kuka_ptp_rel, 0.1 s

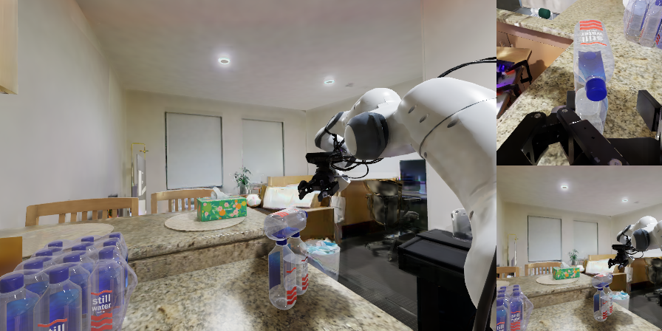R joints -43 43 -16 -62 48 47 41, 456 -299 260, -8 90 -42, 100 9 0, 63. Camera 111 327 364, 72 -70 1, -70 -72 -2

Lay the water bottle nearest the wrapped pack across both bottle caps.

END
